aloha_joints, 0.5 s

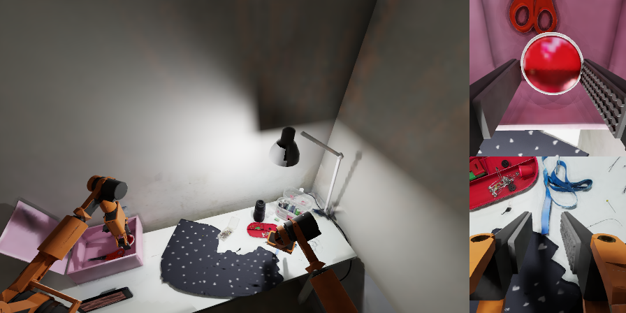R joints 124 -96 -114 -69 -8 85 47, 509 -170 66, 40 -15 -91, -38 -93 -2, 28. L joints -111 -83 107 -80 -12 98 -125, 506 425 69, 0 1 -100, 94 34 1, 53. Torso joints 99. Base. Camera 61 -1 890, 77 2 -64, 4 -100 1
[-1.939, -1.446, 1.867, -1.397, -0.211, 1.714, -2.188, 0.73, 2.165, -1.670, -1.996, -1.212, -0.147, 1.483, 0.813, 0.38, 0.099, 0.000, 0.000, 0.000]

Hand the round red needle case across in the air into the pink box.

[-1.925, -1.474, 1.857, -1.252, -0.176, 1.575, -2.155, 0.91, 2.158, -1.669, -2.002, -1.192, -0.151, 1.466, 0.816, 0.41, 0.099, 0.000, 0.000, 0.000]
